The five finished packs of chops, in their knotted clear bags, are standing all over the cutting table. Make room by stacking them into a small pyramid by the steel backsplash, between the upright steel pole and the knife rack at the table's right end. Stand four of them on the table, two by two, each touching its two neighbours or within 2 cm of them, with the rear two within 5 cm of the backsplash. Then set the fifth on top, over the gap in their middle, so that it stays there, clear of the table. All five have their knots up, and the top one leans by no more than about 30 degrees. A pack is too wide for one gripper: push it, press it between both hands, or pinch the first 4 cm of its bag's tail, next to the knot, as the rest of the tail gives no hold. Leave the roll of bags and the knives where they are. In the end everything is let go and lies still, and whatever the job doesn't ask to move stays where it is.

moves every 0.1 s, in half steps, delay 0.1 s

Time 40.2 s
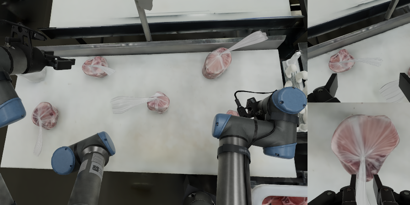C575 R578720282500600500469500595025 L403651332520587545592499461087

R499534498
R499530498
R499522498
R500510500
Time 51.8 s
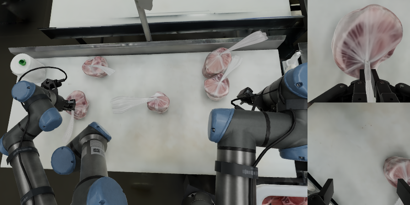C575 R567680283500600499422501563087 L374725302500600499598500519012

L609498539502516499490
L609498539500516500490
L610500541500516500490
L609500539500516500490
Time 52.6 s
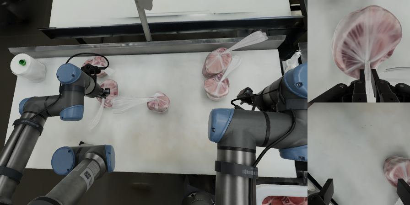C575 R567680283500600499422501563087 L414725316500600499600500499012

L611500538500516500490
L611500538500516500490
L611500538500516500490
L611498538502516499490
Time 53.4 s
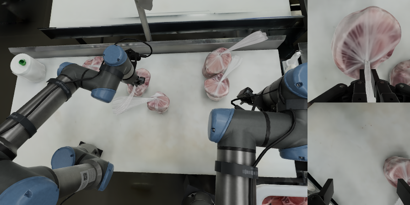C575 R567680283500600499422501563087 L455725330500600500598500478012

L613500537500516500490
L612500536500516500490
L610500536500516500490
L610500536500514500490
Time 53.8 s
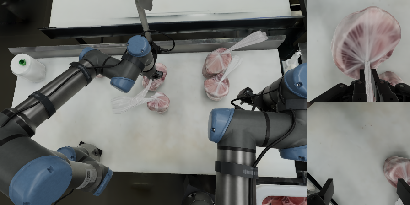C575 R567680283500600499422501563087 L475725337500600500595500469012

L610500536500512500490
L612500536500510500490
L608500535500508500490
L608500535500506500490
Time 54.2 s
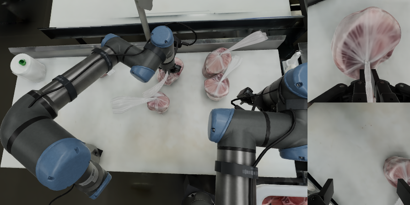C575 R567680283500600499422501563087 L495725344500600500593500462012

L590502530
L575502525
L550504516
L537504511
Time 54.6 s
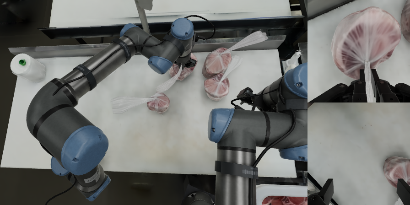C575 R567680283500600499422501563087 L510725349500600500592500461012

L522508506
L517510504
L510508502
L506504500
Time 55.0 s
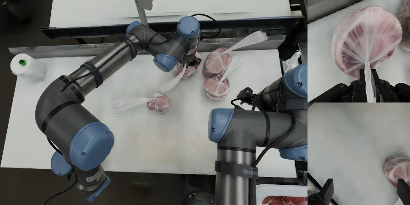C575 R567680283500600499422501563087 L513727350500600500592500461012

L502502499500502500515
L502502499500502500515
L502502499500502500515
L502502499500500500505
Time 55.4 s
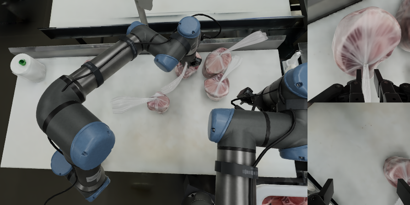C575 R567680283500600499422501563087 L513727350500600500592500460026

hold
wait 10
L500486500
L500474500
L490450491
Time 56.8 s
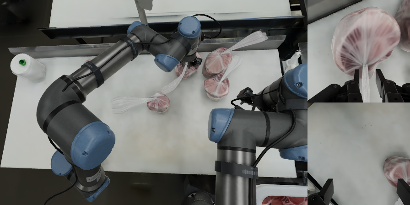C575 R567680283500600499422501563087 L513725350500600500592500460026

L480434482
L447434457500514500500
L419448436500530500500
L394468416500552500500
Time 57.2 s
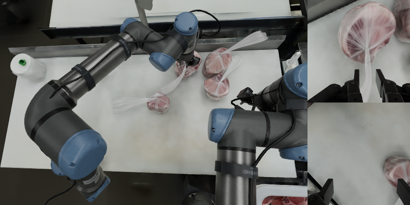C575 R567680283500600499422501563087 L505715343500600500588500453026

L390478414500562500500
L384492410500570500500
L387494411500570500500
L386504409499570498500
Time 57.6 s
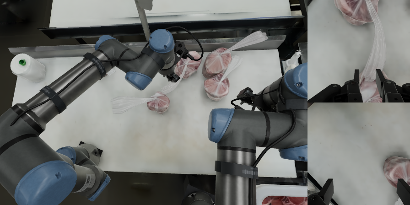C575 R567680283500600499422501563087 L485713327500600500561500420026

L387508411500570500500
L400524422500564500500
L417534435502556499500
L452538462500538500500
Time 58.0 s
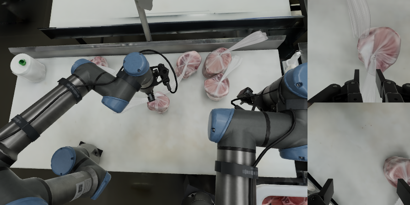C575 R567680283500600499422501563087 L467717312500600500523500403026

L474532478500524500500
L494518496500510500500
L495510498
hold
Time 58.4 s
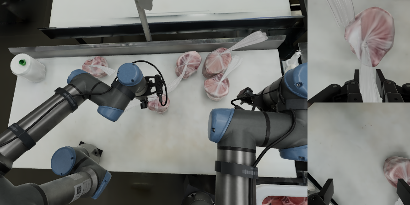C575 R567680283500600499422501563087 L464721309500600500512500401026

hold
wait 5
L502508499
L503518501
L504530500
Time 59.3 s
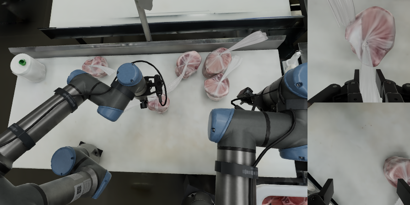C575 R567680283500600499422501563087 L464722309500600500513500401026

L504536498
L504530498
L502520499
L502508499
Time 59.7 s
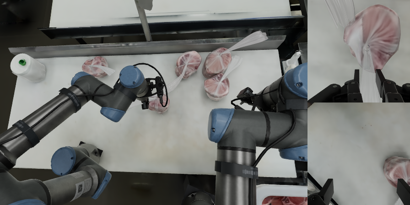C575 R567680283500600499422501563087 L464727310500600500513500401026

L501504497
L501502497500498500474
L501502497500498500474
L500502500500498500475
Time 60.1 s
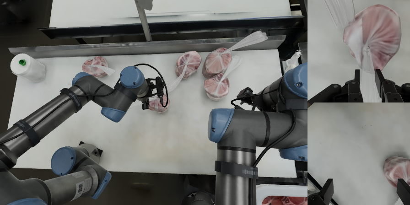C575 R567680283500600499422501563087 L464727309500600500514500401010

L500500500500500500490
L500500500500500500493
L500500500500500500495
L500500500500500500495
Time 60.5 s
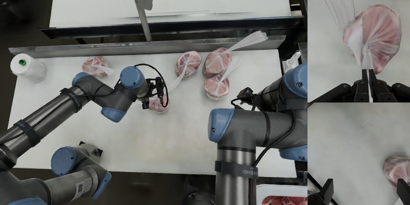C575 R567680283500600499422501563087 L464727309500600500513500401005

L500500500500500500495
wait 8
L506494500
L511486500
L537484500500496500495
L558486500500492500495
L591494501500480500495
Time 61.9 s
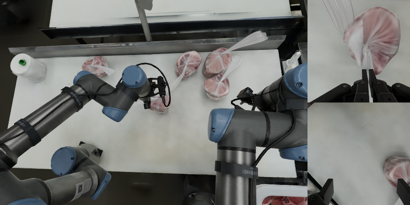C575 R567680283500600499422501563087 L470725309500600500516500401005

L605496502500472500495
L616500512500464500495
L614500520500462500495
L606500540500462500495
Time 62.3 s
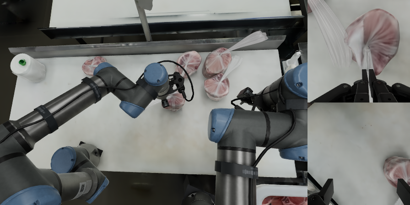C575 R567680283500600499422501563087 L490725311500600500535500406005

L594500554500466500495
L568500560500476500495
L548500554500484500495
L527502539500492500495
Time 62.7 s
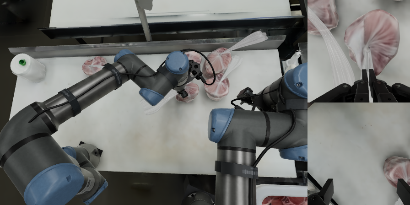C575 R567680283500600499422501563087 L504725320500600500550500414005

L518502534
L509506522
L508510518
L502508510
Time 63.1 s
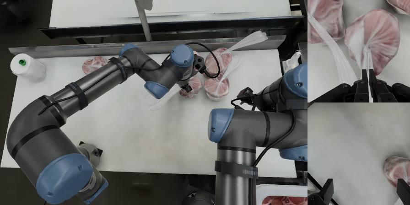C575 R567680283500600499422501563087 L506726325500600499552500415005

L503504507
L500500504500500500521
L500500504500500500521
L499498503500500500521
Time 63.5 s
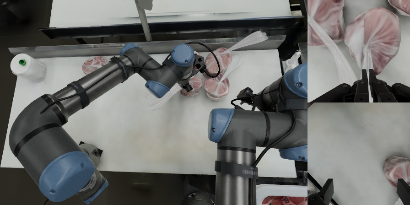C575 R567680283500600499422501563087 L507727325500600499552500415017

L499498503500500500509
hold
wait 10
L500486500
L500474500
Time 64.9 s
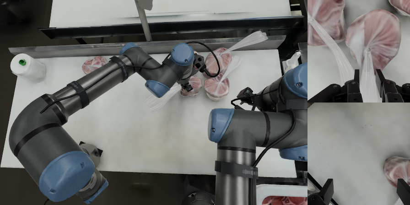C575 R567680283500600499422501563087 L506726326500600499552500415026

L495450513
L487436527500504500500
L472442568500528500500
L458462598500552500500
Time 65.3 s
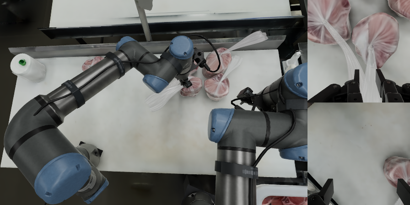C575 R567680283500600499422501563087 L504716330500600499548500412026

L446488624500572500500
L444502630500576500500
L452532613500560500500
L462552592500542500500
